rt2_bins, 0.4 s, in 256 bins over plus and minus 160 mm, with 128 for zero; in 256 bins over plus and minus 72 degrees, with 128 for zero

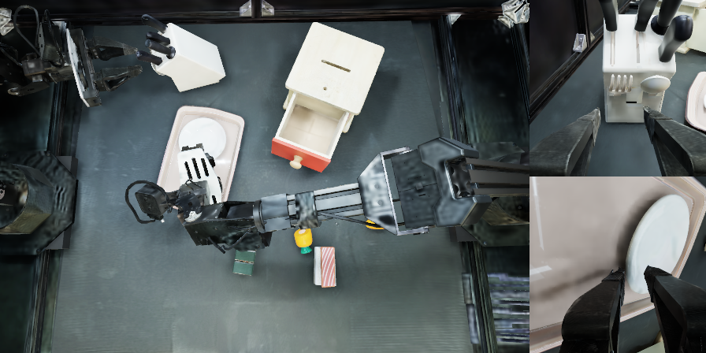R 79 109 26, 65 11 -75, 74 15 66, 14. L 278 248 81, 27 -95 -13, -96 -27 1, 36. Camera -98 -3 701, 21 -1 -98, -2 -100 1

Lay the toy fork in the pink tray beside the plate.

0 92 96 161 114 139 146 73 134 116 126 128 128 128 108
